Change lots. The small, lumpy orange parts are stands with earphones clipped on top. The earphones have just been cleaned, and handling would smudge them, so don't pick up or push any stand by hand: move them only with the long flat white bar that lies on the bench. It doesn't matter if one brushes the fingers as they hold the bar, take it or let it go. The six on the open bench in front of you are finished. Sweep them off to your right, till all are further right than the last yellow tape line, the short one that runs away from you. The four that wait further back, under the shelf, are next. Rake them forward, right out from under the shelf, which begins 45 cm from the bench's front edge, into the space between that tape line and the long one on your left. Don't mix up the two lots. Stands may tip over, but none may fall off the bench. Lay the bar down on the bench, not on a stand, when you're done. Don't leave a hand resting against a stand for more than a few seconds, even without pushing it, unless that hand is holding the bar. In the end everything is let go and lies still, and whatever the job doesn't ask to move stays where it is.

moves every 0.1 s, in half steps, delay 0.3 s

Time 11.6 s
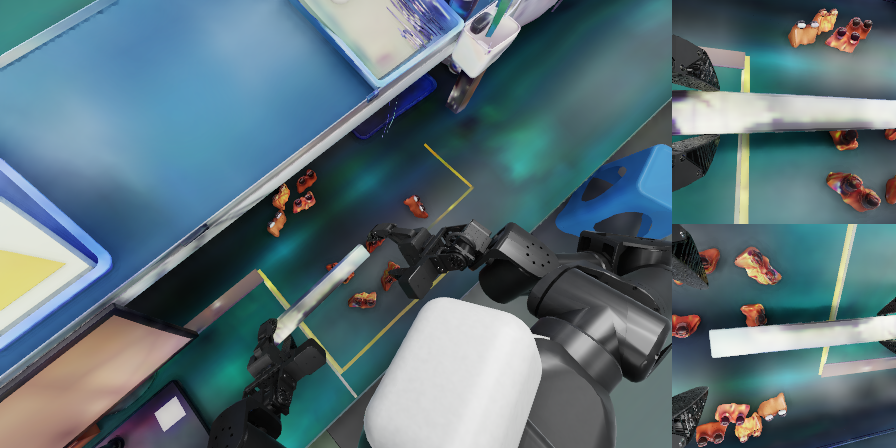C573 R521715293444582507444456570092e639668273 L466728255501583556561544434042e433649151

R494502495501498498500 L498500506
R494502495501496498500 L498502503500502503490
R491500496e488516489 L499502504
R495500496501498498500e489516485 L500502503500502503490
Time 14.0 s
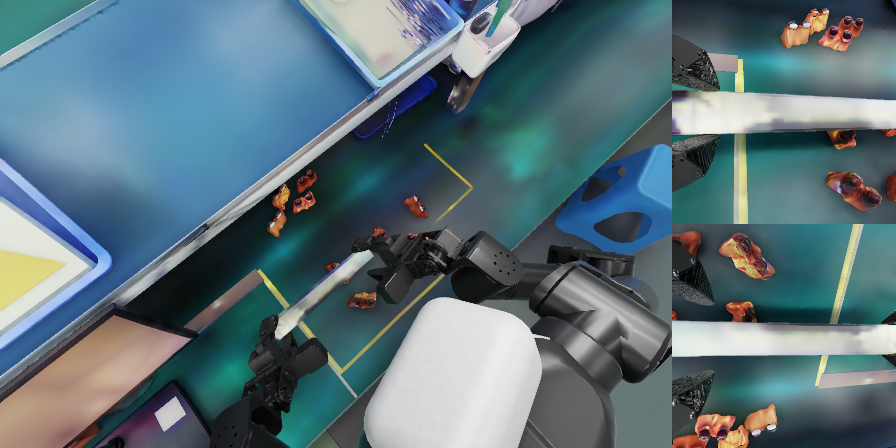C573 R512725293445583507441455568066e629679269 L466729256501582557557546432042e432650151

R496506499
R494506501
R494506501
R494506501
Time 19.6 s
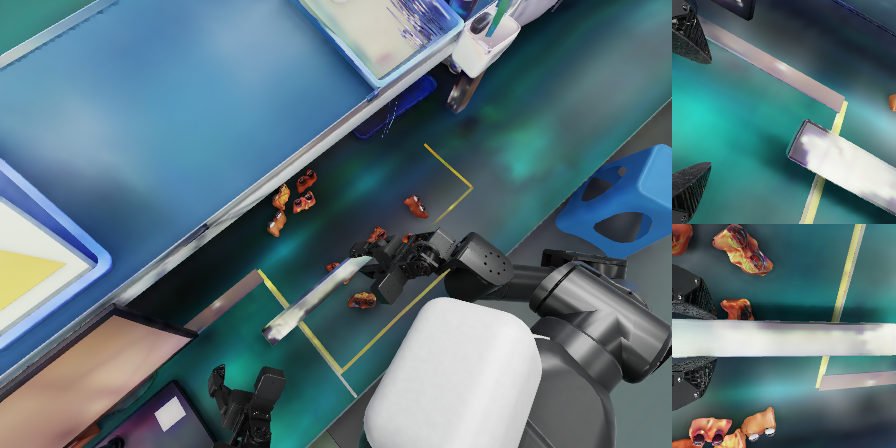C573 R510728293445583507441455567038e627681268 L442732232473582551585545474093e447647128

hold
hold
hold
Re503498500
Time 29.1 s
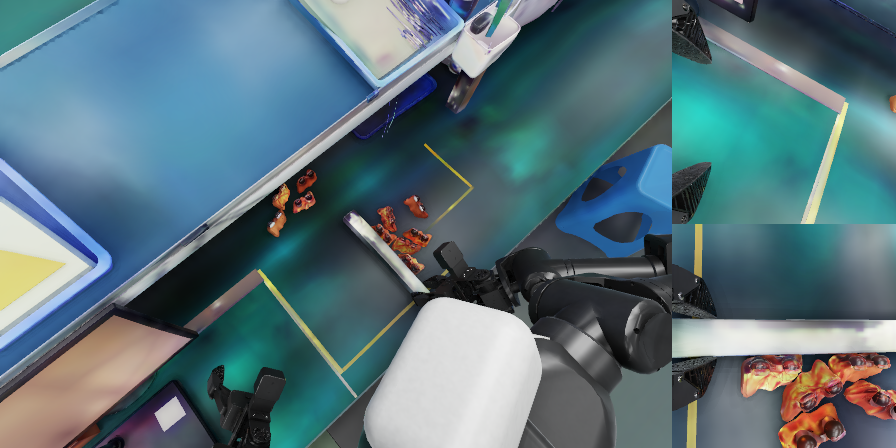C573 R554748279462591515574520565038e653646269 L442732232473582551585545474093e448646127

R526504522507500490500
R525502520506500492500
R525502520
R526502522
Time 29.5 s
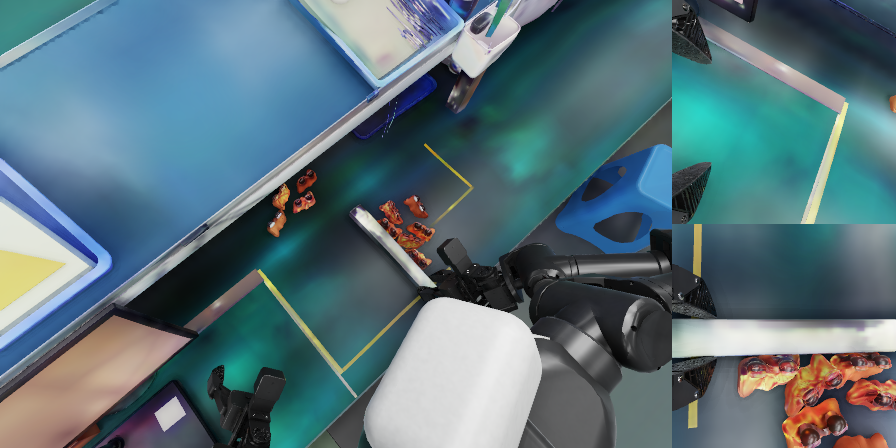C573 R559748283467592519575513565038e654644270 L442732232473582551585545474093e448646127

R530504524
R530504524
R530504524
R530502524
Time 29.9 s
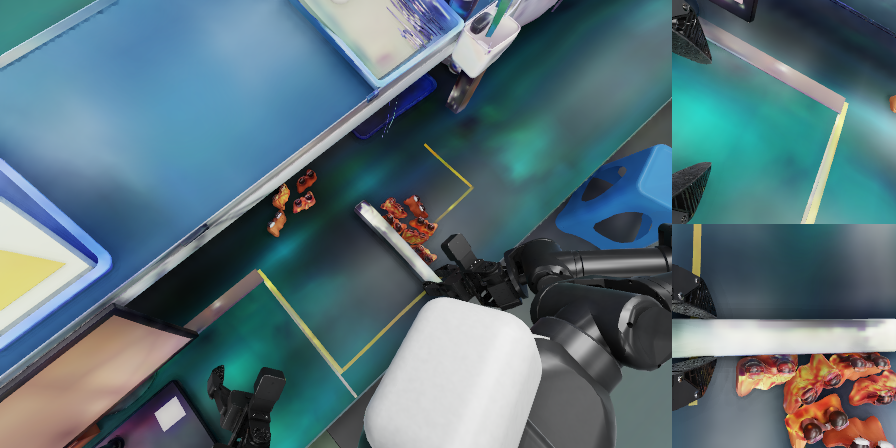C573 R563748287467592520574512566038e654640271 L442732232473582551585545474093e448646127

R530502524
R528504523
R528504520
R531504522
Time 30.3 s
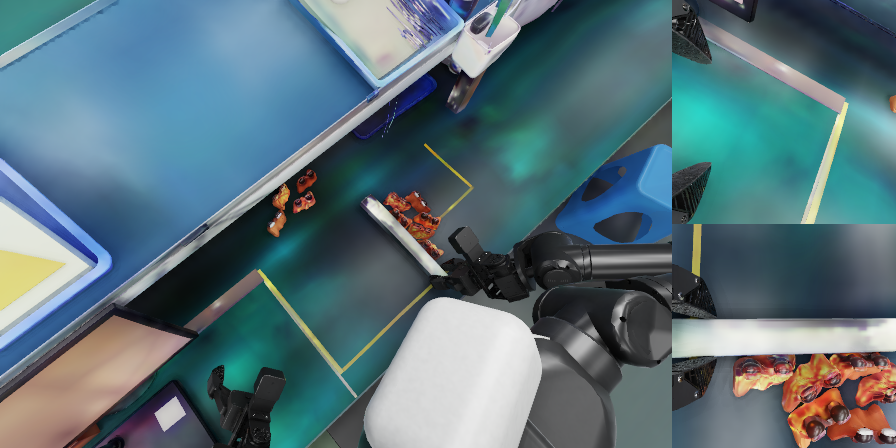C573 R567748291467592520574512566038e656636271 L442732232473582551585545474093e448646127

R532504523
R531504525
R531504525
R531502525
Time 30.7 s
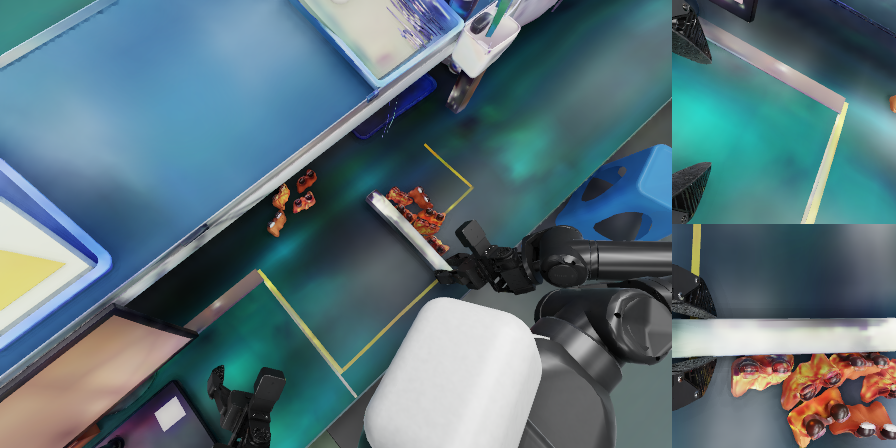C573 R571748294467592520574512566038e657633269 L442732232473582551585545474093e448646127

R531502525
R530504524
R529504521
R531502522
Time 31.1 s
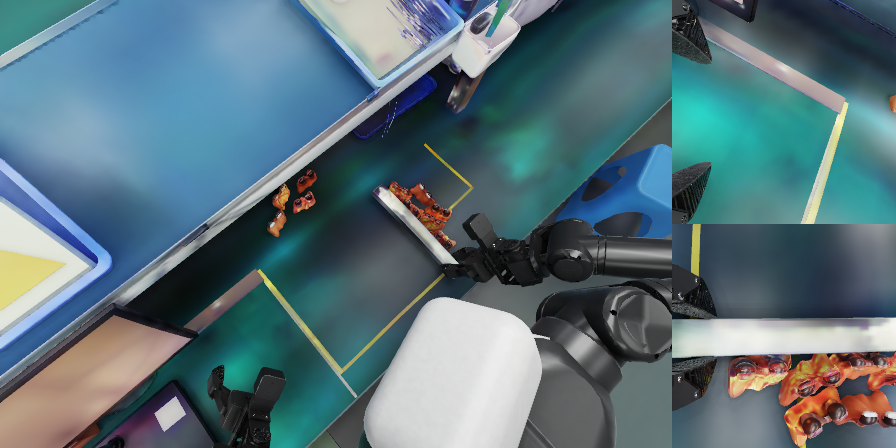C573 R576748298467592520574512566038e657631267 L442732232473582551585545474093e448646127

R532502523
R531502525
R531502525
R531504525
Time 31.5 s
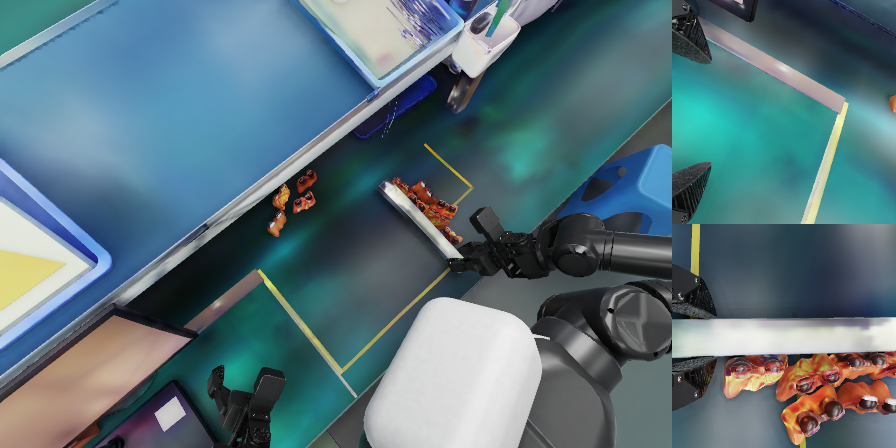C573 R580748302467592520574512566038e658629266 L442732232473582551585545474093e448646127

R532504523
R531502522
R534504525
R532504523
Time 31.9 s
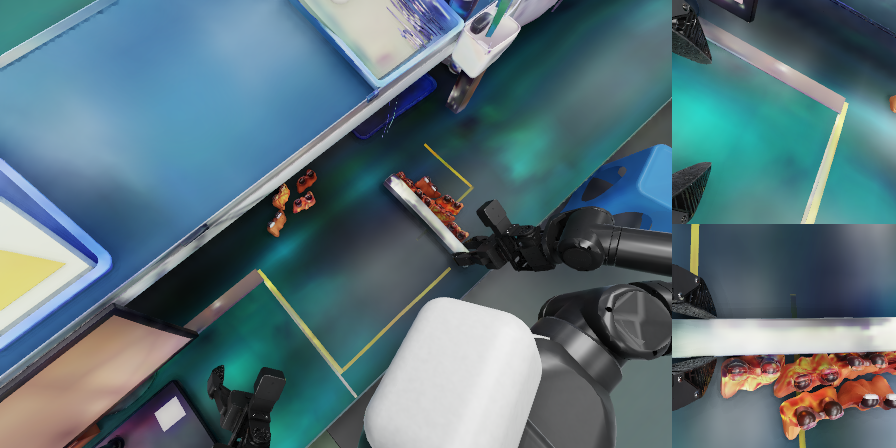C573 R584748306467592520574513566038e658627265 L442732232473582551585545474093e448646127

R534504525
R536504526
R534502525
R536502526
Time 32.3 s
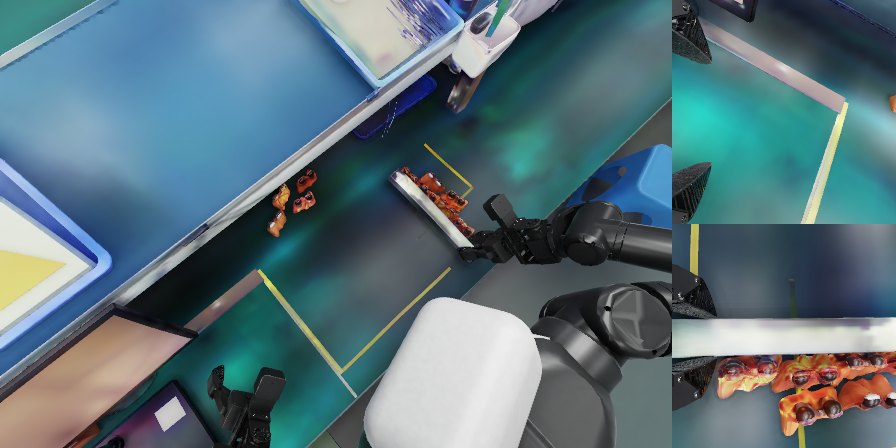C573 R588748310467592520574512566038e658626264 L442732232473582551585545474093e448646127

R534502525
R531504522
R531504522
R534502525
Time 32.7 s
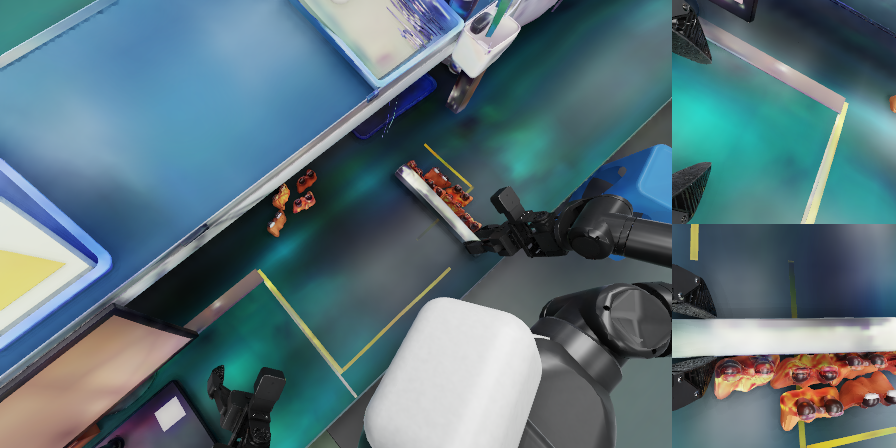C573 R593748314467592520574512566038e658625264 L442732232473582551585545474093e448646127

R541504529504502495500
R537504524
R535502523
R541502529
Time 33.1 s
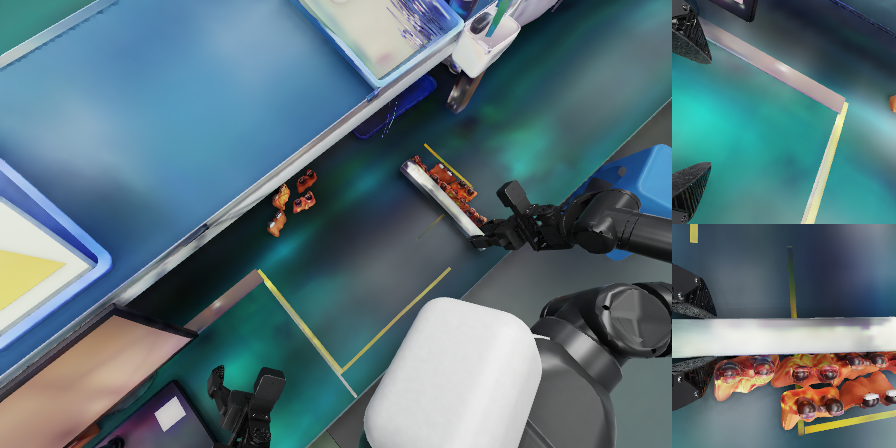C573 R597748317467592520574512566038e658625264 L442732232473582551585545474093e448646127

R536502526
R529502521
R529502521
R531502522
